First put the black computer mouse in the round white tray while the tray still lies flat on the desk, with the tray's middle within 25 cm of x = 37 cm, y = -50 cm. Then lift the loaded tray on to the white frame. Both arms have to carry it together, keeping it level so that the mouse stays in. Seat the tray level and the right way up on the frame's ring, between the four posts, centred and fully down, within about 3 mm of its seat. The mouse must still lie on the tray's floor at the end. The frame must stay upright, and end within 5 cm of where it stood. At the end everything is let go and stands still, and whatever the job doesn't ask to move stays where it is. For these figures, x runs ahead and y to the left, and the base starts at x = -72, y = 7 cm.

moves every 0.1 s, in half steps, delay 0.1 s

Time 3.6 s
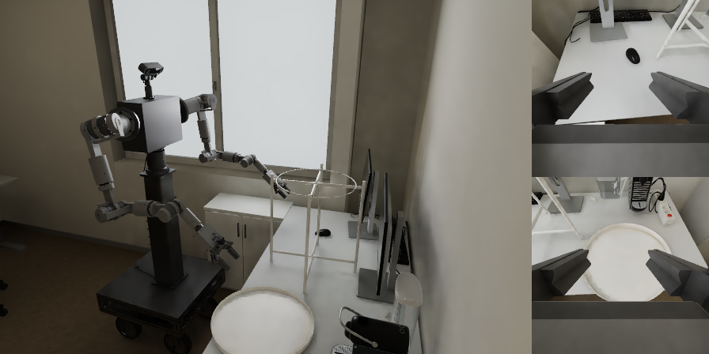C520 R468714564569568476465502406075e336668608 L539726776569566469461498408075e408670833 E500536

B518491501
B518491500
B518491500
B518490501
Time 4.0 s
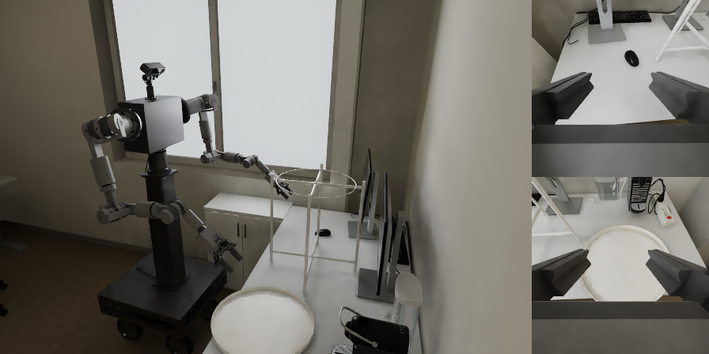C520 R472714560569568476465502406075e340668604 L542726773569566470462498408075e412670830 E500536

B518490501
B518490500
B518491500
B518491500
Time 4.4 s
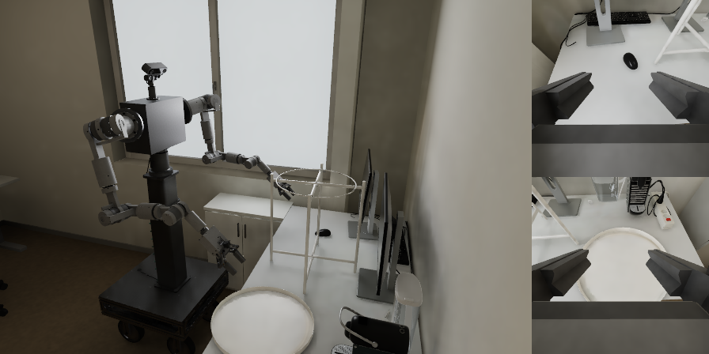C520 R475714557569568476466502406075e343668601 L546726770569566470462498408075e415670826 E500536

B518491501
B518491501
B518491501
B518491500
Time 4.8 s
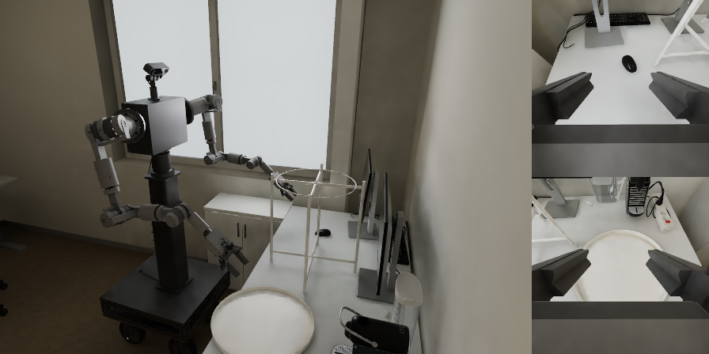C520 R479714553569568476466502406075e347668597 L549726766569566470462498408075e418670823 E500536

B518491500
B518491501
B518491501
B518491500
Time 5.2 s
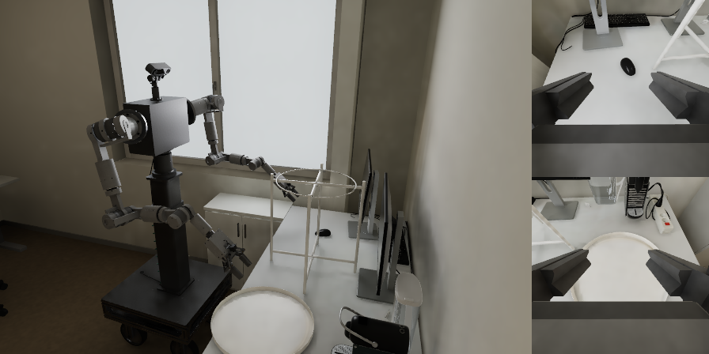C520 R482714550569568476466502406075e350668594 L552726763569566470462498408075e422670820 E500536

B518491500
B518491501
B518491501
B518491500
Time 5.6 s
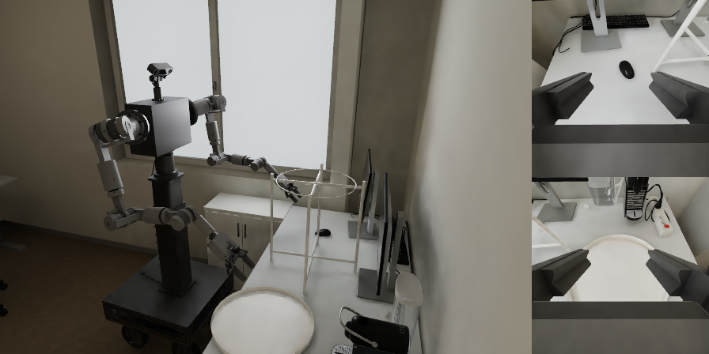C520 R486714547569568476466502406075e354668590 L556726760569566470462498408075e425670816 E500536

B518491500
B518491501
B518491501
B518490500
